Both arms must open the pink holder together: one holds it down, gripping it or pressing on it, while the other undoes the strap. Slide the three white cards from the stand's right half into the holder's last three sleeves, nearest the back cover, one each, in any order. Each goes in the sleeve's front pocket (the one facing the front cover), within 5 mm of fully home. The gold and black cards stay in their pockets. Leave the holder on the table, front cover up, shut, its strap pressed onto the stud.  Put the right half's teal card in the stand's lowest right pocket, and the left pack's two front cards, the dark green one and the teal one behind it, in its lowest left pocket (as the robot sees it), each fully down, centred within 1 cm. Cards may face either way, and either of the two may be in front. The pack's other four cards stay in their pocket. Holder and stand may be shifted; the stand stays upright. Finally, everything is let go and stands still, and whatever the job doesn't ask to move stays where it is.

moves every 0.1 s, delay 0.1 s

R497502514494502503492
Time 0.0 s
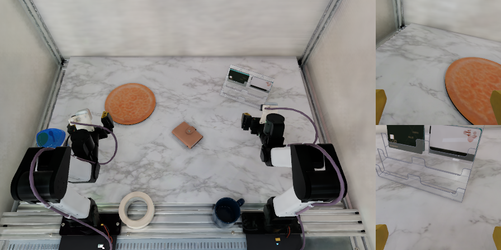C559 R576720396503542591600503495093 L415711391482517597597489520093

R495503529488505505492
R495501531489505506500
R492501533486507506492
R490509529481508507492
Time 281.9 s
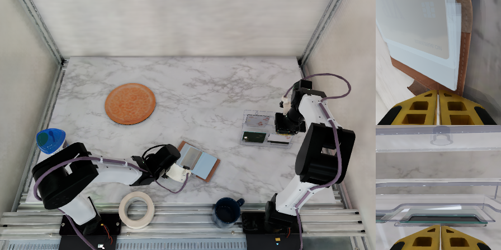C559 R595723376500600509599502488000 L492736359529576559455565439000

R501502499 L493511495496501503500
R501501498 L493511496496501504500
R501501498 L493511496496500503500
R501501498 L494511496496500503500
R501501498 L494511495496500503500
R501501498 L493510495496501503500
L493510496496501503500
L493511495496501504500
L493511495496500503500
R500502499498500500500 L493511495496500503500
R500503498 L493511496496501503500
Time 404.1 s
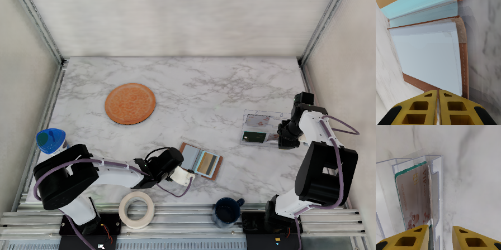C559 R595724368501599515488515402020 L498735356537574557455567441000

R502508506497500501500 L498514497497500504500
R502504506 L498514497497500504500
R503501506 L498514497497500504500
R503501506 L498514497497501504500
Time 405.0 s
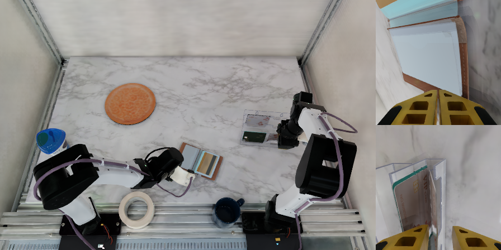C559 R595726370500599512487512402020 L498735356537574557455567441000

L498514497497501504500
L498514497497501504500
L498514497497501504500
L498514497497500504500
R500500500499500500491 L498514497497500504500
R500500502499500500491 L498514497497500504500
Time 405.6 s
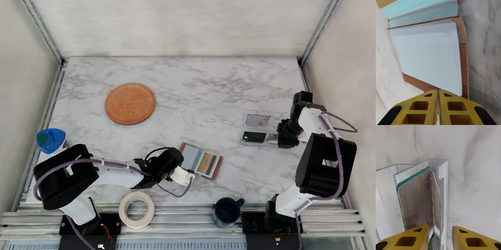C559 R595726370501599512487512402018 L498735356537574557455567441000

R500500503500500500484 L498514497497501504500
R499500502499500500489 L498514497497501504500
L498514497497501504500
L498514497497500504500
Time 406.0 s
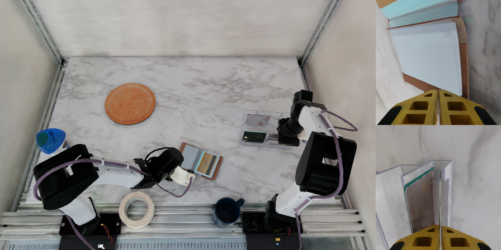C559 R596726372501599513487513402000 L498735356537574557455567441000

R498500499 L498514497497500504500
R498500498 L498514497497500504500
R498500498 L498514497497501504500
R499501498 L498514497497501504500
R499501498 L498514497497501504500
L498514497497500504500
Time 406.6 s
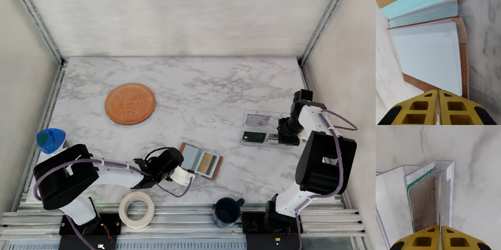C559 R596726372501599512487512402000 L498735356537574557455567441000

L498514497497500504500
L498514497497500504500
L498514497497501504500
R500488498 L498514497497501504500
R500476497 L498514497497501504500
R500465496 L498514497497500504500
R500459494 L498514497497500504500
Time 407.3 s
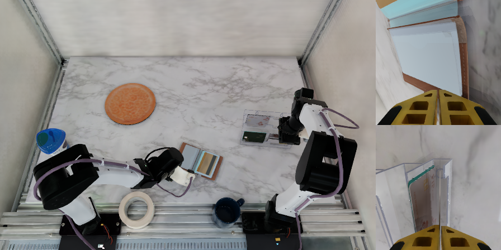C559 R596723372500599511487511401000 L498735356537574557455567441000

R493460491503497500500 L498514497497500504500
R486463490506494501500 L498514497497501504500
R472471491510489503500 L498514497497501504500
R460478496513484505500 L498514497497501504500
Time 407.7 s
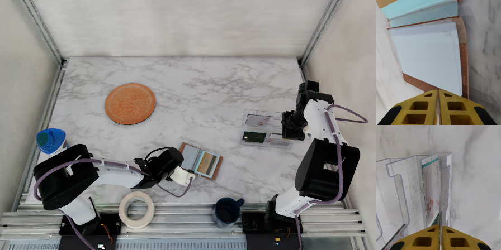C559 R595713371500599514488514402000 L498735356537574557455567441000

R451485497515479507500 L498514497497500504500
R449493496516478509500 L498514497497500504500
R450495499518477509500 L498514497497500504500
R450495504520477509500 L498514497497501504500
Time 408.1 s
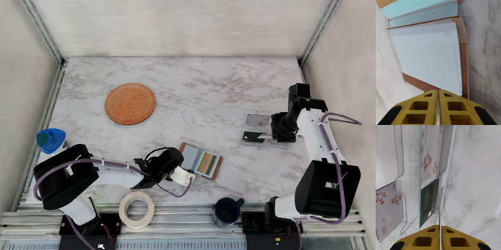C559 R581709368491597522503523403000 L498735356537574557455567441000

R450495507522476509500 L498514497497501504500
R449496508523476509500 L498514497497501504500
R450497509523476510500 L498514497497500504500
R450497510524476510500 L498514497497500504500
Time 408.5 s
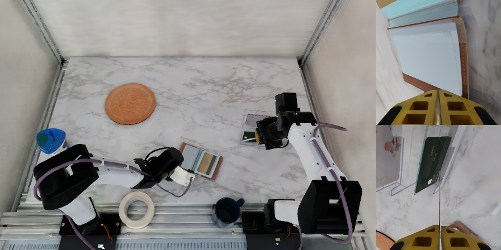C559 R566710366478592532520536409000 L498735356537574557455567441000

R451499512524476510500 L498514497497500504500
R451501511524476511500 L498514497497501504500
R452502511525476511500 L498514497497501504500
R452502511526476512500 L498514497497501504500
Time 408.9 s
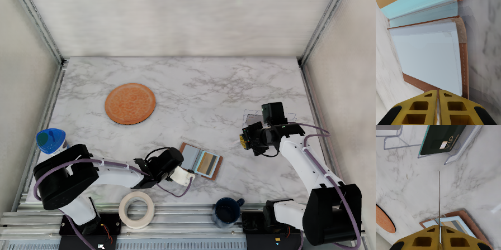C559 R553715365463586537534549420000 L498735356537574557455567441000

R452500510527475513500 L498514497497500504500
R453499510528475513500 L498514497497500504500
R455499504527475513500 L498514497497500504500
R456501496526474513500 L498514497497501504500
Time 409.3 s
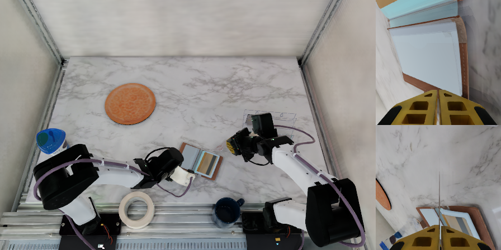C559 R541721364448576539544563436000 L498735356537574557455567441000

R459499490525475513500 L498514497497501504500
R463495488525477513500 L498514497497501504500
R469491490523480512500 L498514497497500504500
R474489492521483511500 L498514497497500504500
